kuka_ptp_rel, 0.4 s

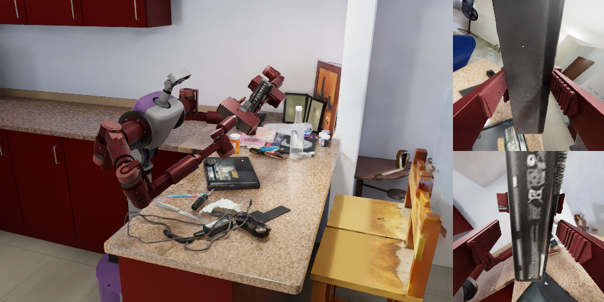R joints 9 47 34 -104 146 29 -26, 499 -44 363, 14 98 15, 85 -4 -53, 72. L joints -26 81 -47 -71 -119 62 2, 523 -24 388, -9 -99 -10, -84 3 54, 51. Camera 983 -1678 778, -32 88 -34, 94 34 0

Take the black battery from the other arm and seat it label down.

R: PTP_REL {A1 3.24, A2 -9.22, A3 -0.28, A4 0.47, A5 0.28, A6 8.71, A7 11.21}
R: GRIP(72.2)
L: PTP_REL {A1 -0.50, A2 -0.33, A3 0.98, A4 -0.29, A5 0.44, A6 1.07, A7 -1.08}
L: GRIP(8.8)
